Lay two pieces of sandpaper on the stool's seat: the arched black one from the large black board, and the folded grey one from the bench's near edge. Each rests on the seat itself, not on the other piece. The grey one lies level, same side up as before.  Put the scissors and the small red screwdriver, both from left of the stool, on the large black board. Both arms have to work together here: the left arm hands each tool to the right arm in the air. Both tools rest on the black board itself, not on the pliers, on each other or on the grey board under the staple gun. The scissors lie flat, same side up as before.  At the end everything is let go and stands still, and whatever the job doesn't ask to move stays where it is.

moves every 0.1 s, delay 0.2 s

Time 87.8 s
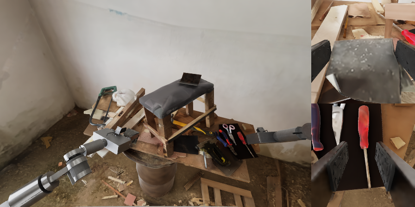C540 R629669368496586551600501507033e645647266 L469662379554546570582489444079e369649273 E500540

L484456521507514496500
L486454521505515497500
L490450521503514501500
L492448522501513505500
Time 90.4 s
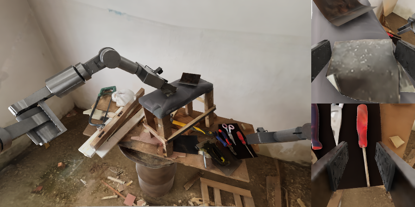C540 R629669368496586551600501507033e645647266 L522603400578557525539487409079e402583332 E500540

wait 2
L500501500
L500503500
L500503500e508514497
L500504500e510517496
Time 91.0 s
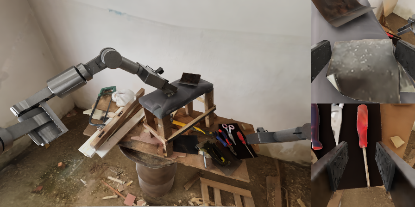C540 R629669368496586551600501507033e645647266 L522603400578557526540486409079e403583331 E500540

L501505499
L500503499
L500503500
L500503500
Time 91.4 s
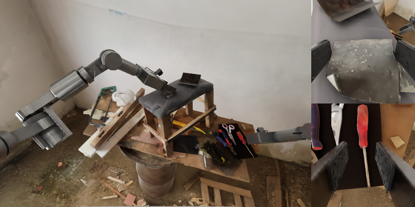C540 R629669368496586551600501507033e645647266 L521605401578557526541486410079e405588330 E500540

L500503500e505508498
L500503500e506509497
L501503499
L500503500
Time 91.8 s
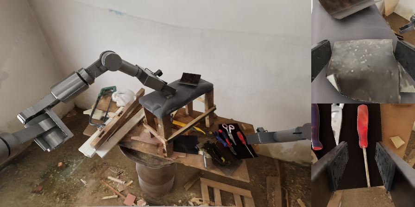C540 R629669368496586551600501507033e645647266 L521606401578557526541486410079e406590330 E500540

L501503500
L500503500
L500503500
L500503500
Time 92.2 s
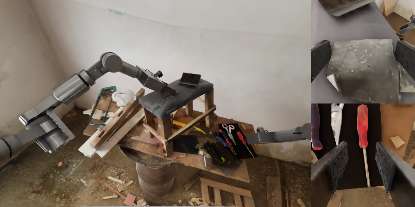C540 R629669368496586551600501507033e645647266 L521607401578557526541486410079e407591329 E500540

L500500500
L500500500
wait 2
L500499500500500500515
L499499500500500500515
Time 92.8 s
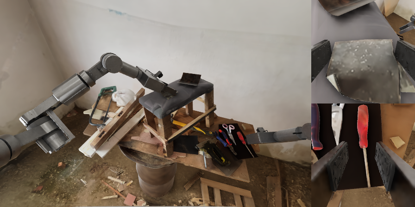C540 R629669368496586551600501507033e645647266 L522608401578557526540485410079e407592329 E500540

L499498500500500500505
L499497499
L495489498
L490481497
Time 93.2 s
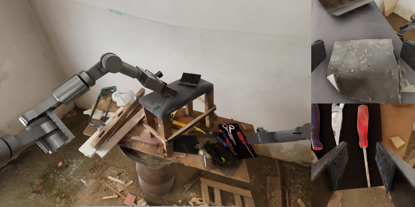C540 R629669368496586551600501507033e645647266 L522608400578557526540486410094e407591329 E500540

L484468496
L480460494e491488503
L488474497e497495501
L497494499
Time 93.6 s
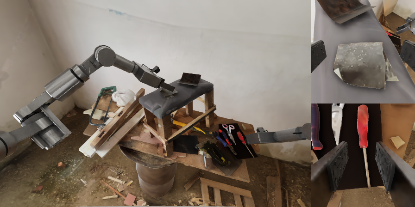C540 R629669368496586551600501507033e645647266 L518601399578557525540486409094e404588330 E500540

hold
hold
hold
hold
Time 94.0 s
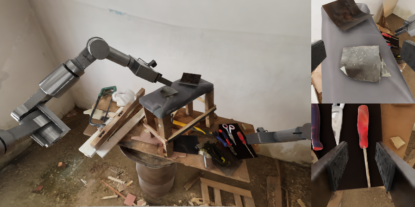C540 R629669368496586551600501507033e645647266 L515594398578557526540486409094e403587330 E500540

hold
hold
hold
hold
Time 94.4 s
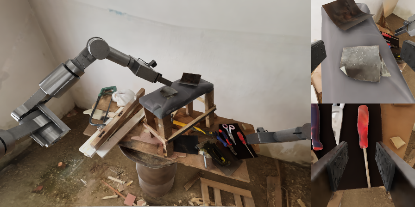C540 R629669368496586551600501507033e645647266 L515594398578557526540486409094e403587330 E500540

hold
hold
hold
hold
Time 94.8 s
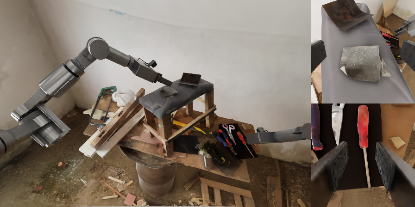C540 R629669368496586551600501507033e645647266 L515594398578557526540486409094e403587330 E500540

hold
hold
hold
hold
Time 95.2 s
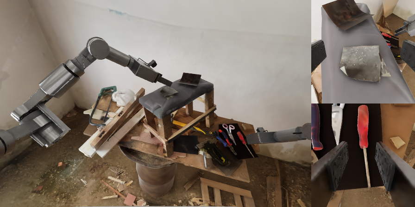C540 R629669368496586551600501507033e645647266 L515594398578557526540486409094e403587330 E500540

done
